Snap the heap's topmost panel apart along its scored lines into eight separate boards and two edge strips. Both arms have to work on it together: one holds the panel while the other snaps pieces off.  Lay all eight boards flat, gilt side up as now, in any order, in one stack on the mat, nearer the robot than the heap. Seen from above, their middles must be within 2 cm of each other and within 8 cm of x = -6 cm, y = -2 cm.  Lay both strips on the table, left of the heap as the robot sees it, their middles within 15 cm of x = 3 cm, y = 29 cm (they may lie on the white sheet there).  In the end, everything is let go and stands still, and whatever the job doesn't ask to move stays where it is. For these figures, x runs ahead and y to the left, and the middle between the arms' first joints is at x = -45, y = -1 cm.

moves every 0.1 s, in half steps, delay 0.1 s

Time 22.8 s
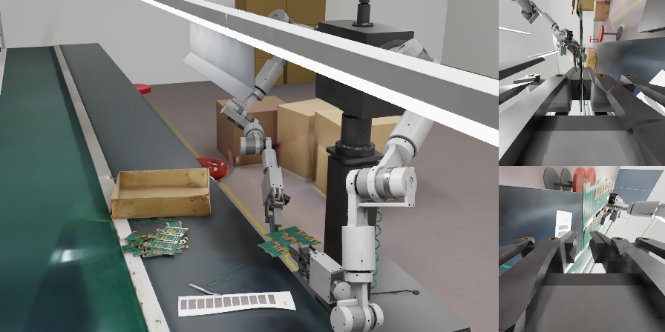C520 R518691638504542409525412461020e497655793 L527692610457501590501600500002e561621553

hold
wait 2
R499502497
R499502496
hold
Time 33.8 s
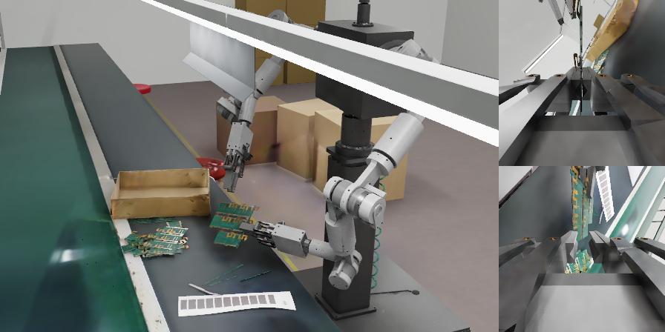C520 R481681689478579442464438430018e494656803 L492701661414499552526586544002e552638580

hold
R501512503489502507500
R501522504476504513500
R500518506484502509500
R499522508484502509500
R499522504476504513500
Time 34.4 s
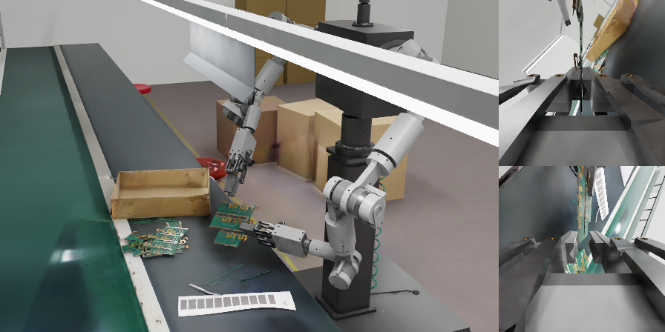C520 R480683688470566431469425442018e499660815 L492701661414499552526586544002e552638580

R502518507485502507500
R502518507485502507500
R499522504476504513500
R502520507486502510500
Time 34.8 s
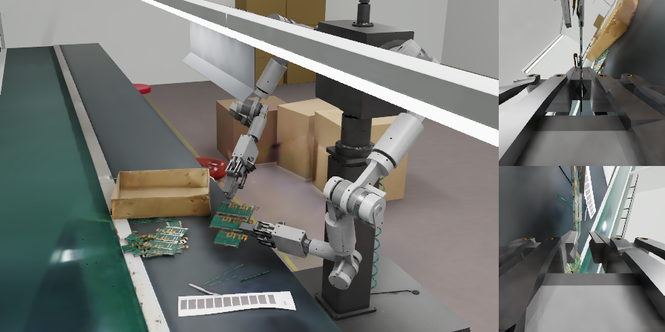C520 R480688690464553423473415455018e506663827 L492701661414499552526586544002e552638580

R496514494
R490512480
R490512480
R492510482e507502487
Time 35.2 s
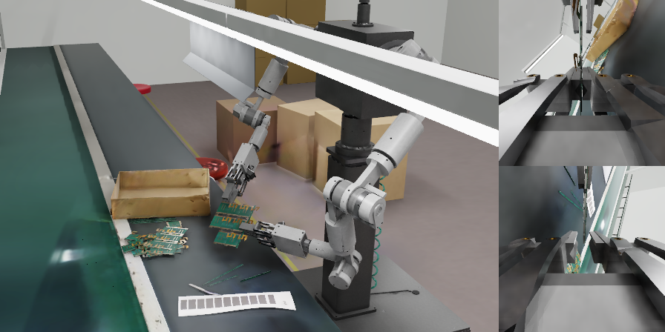C520 R479692688463552423474414455018e509664830 L492701661414499552526586544002e552638580

R495506490498500499481e509502493
R501500496498500499481
R500500500500500500491
hold
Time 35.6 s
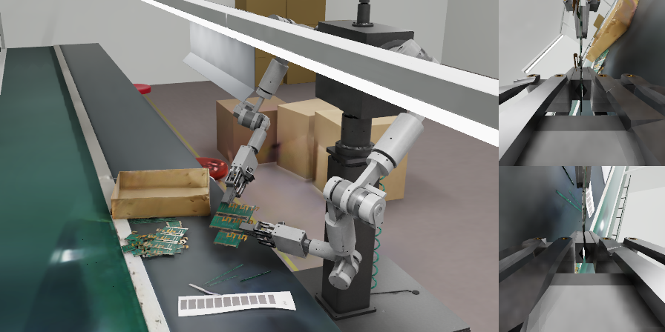C520 R478692686463551422474414456002e509664829 L492701661414499552526586544002e552638580

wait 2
R500500500505494510498
R500500500510486520498
R497498501511484523498
R497500501511486523498
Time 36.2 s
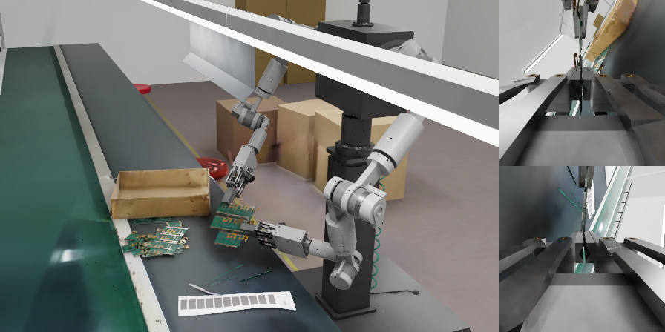C520 R478691686463551422488414450002e506663828 L493702661414500552526586544002e552638580

R496500501511486523498
R497500501513484524498
R497500501513484524498
R497500501511484523498
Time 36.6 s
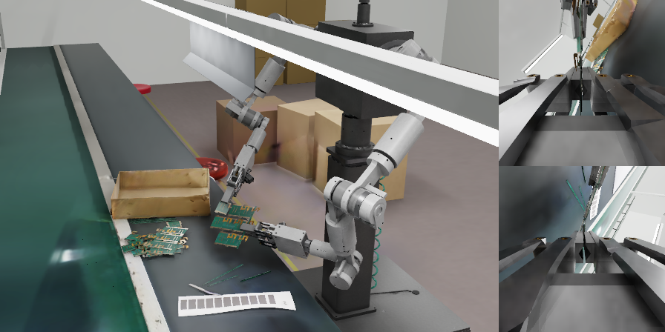C520 R478692687463552423511420441002e499661829 L493702661414500552526586544002e552638580

R495492509506492513498
R490482516
R493466531
R497454545
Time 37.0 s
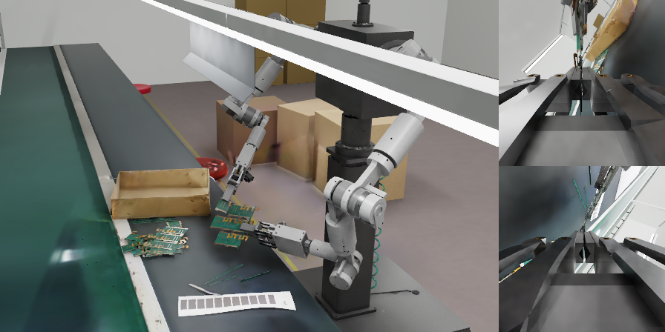C520 R477688690463551422516421441002e495659830 L493702661414500552526586544002e552638580

R498472529
R499496508e507502509
Re509504503
hold
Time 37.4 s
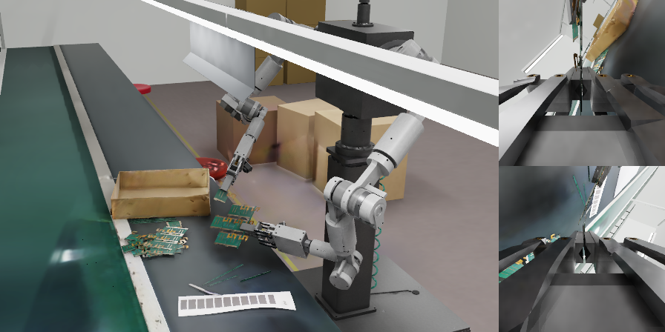C520 R476685694463552423516422440002e495659834 L493702661414500552526586544002e552638580

R498514495499502496498e504502499
R492550487495510483498e522510497
R487592483494518470498e542518496
R488624485494522464498e554520492
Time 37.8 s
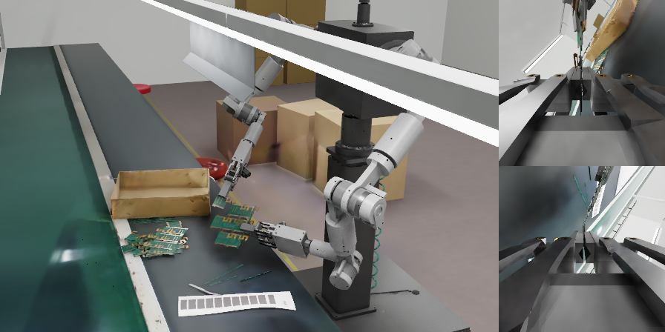C520 R474695692463554424502419441002e499660833 L493702661414500552526586544002e552638580

R498632493494522464498e558520491
R506616500496520471498e551516493
R509576503496512482498e534510495
R506530502498504493498e515504501
